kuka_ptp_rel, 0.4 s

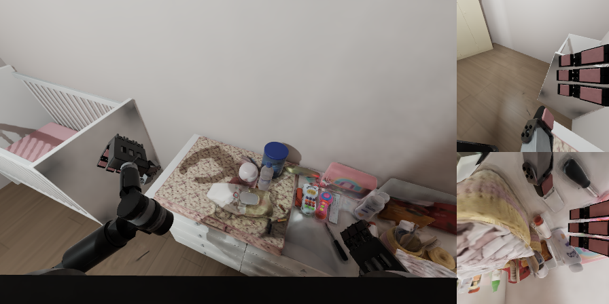R joints 72 -41 -128 -101 -107 35 93, 316 -547 53, 38 34 -86, 87 -45 20, 85, tips -32 88 164, 1 177 200, -4 202 176, -2 222 148. L joints 60 97 -34 -92 56 95 -20, 525 384 278, 40 -9 -91, -39 -92 -8, 61, tips -25 -98 158, -22 -160 172, -29 -182 148, -27 -201 120. Torso joints 26. Base. Camera 111 -2 862, 68 -1 -73, 0 -100 1

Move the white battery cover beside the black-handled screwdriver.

R: PTP_REL {A1 0.98, A2 0.50, A3 -1.09, A4 0.84, A5 -0.65, A6 0.36, A7 1.39}
R: GRIP(84.1)
L: GRIP(60.7)
